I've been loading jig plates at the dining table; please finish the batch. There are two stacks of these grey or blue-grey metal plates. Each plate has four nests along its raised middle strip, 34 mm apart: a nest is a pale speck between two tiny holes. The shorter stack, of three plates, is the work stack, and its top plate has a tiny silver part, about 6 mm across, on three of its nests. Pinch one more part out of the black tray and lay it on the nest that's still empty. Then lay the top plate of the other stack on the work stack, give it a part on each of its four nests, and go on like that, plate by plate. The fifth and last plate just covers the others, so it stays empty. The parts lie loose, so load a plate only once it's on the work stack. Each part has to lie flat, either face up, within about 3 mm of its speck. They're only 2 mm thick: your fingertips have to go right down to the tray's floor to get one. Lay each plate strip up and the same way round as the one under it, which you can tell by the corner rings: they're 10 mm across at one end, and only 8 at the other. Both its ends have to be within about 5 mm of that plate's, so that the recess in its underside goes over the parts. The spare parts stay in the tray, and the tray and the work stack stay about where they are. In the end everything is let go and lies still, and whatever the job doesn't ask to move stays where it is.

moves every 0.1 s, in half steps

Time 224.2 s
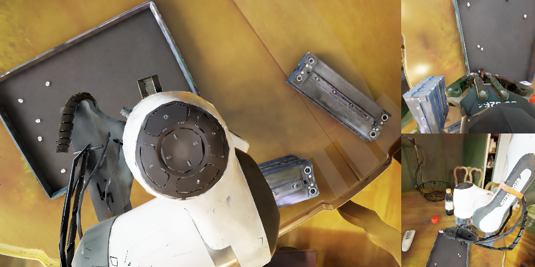C600 R509666236500600499472501596015e540518162

R498502505500502500485
R500502504500502500485
R499502503500502500488
hold
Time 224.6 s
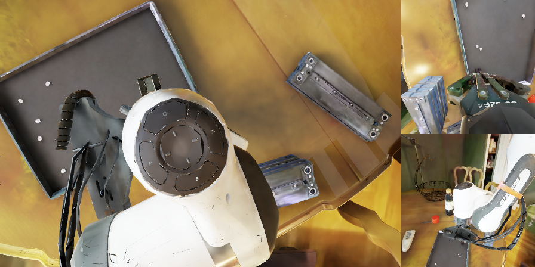C600 R509666237500600500472500596004e540518162

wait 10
R499492498
R499486498
R499472498
R501456497
R530426483
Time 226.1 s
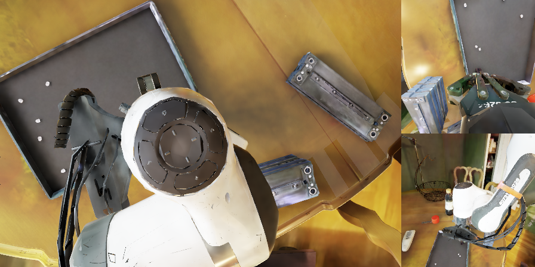C600 R509666237500600500473500596004e540517161

R560398467
R596386445
R627386424
R642398409
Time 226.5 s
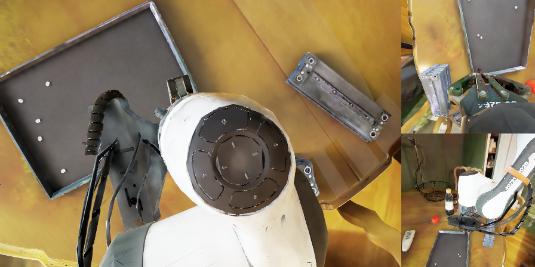C600 R520655235500600500475500597004e545510154

R647410399
R645422395498494501496
R641428395500494500496
R640444397500494500496
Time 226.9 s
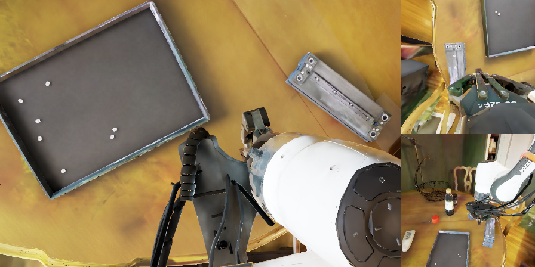C600 R542647225500600498475502597004e552501143

R638458400502494499496
R596480422503494501496
R553498446503494501496
R518506465504492500496
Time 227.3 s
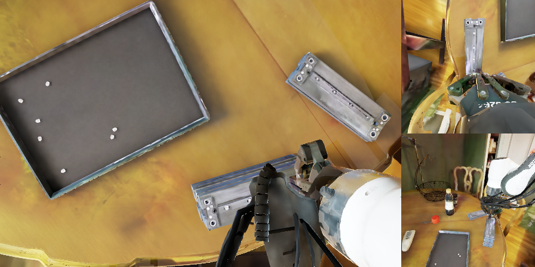C600 R556646216500600498475502597004e556497137

R502508478504492500496
R500506485504492500496
R501504487503494501496
R500502489503494501496
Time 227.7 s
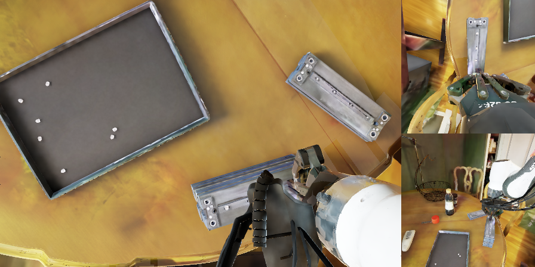C600 R556648215500600498475502597004e556497137

R501500491503494501496
R501496491503494501496
R503494492503494501496
R503494492503494501496
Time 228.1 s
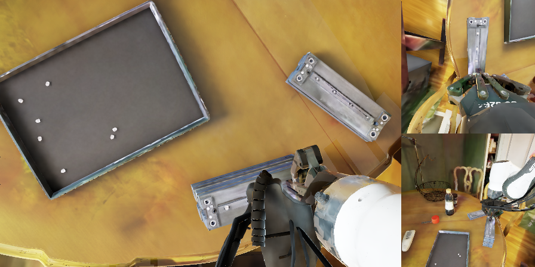C600 R556649215500600498475502597004e556498138

R501492493503494501496
R503492490503494501496
R503492490
R503492490
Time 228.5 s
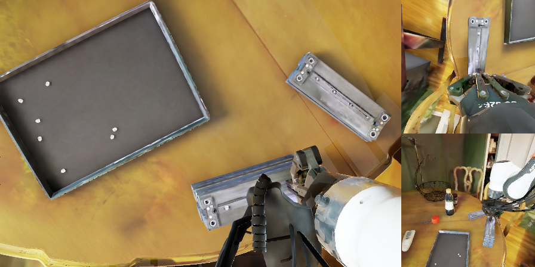C600 R556649215500600499472501596004e556498138

R503492492
R500492496
R499494498
R498496501
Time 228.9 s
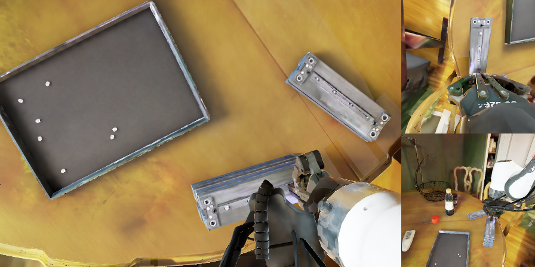C600 R556648214500600499472501596004e556497137

hold
hold
hold
hold
hold
R499502503
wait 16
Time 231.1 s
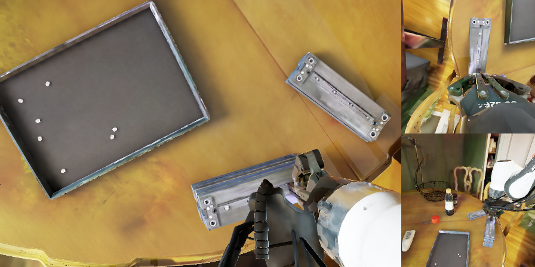C600 R556648214499600499472500596004e556497137

hold
hold
R500500500499500498518
R499500498499500498518
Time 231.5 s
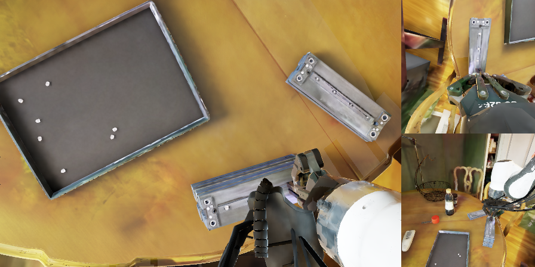C600 R556648214499600499472500596011e556497137

R502500499499500498517
R504500498500500500506
R504500500
R506500500
R506500500
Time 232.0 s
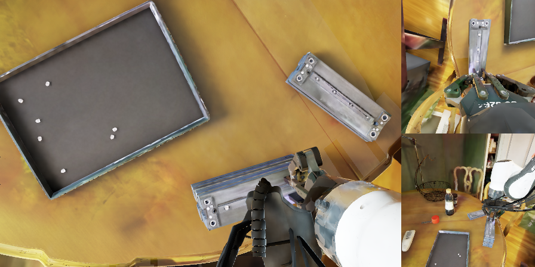C600 R556648214500600499472501596022e556497137

R504500500
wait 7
R502492499
R502484499
R502470499
R501456497
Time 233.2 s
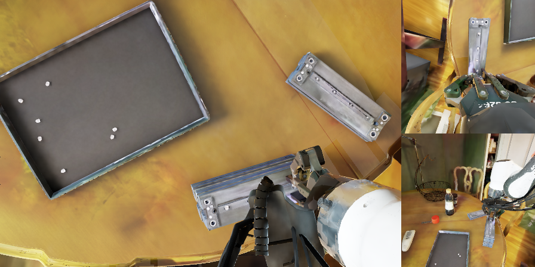C600 R556647215500600499472501596022e556497136

R513448512500514500500
R526444526500530500500
R535458538500544500540
R540474546500552500540
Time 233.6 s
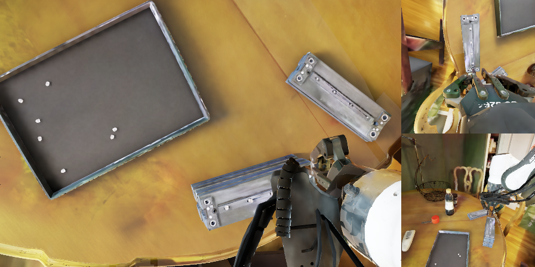C600 R560641219501600499484501599030e556496134

R539492549501556502540
R536506552501556502540
R535518555499556503531
R534526557499558503521
